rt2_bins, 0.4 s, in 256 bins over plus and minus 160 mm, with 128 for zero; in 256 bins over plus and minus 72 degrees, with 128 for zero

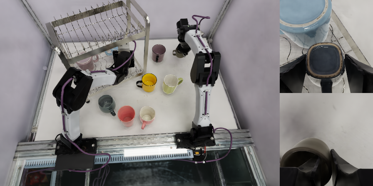R 522 -333 92, 32 -45 -84, -80 -60 1, 14. L 482 48 118, 95 -3 -31, -3 -100 -1, 62. Camera -155 -4 857, 47 -3 -88, -6 -100 0

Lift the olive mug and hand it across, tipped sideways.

0 128 128 128 128 128 128 255 128 128 129 128 127 128 135
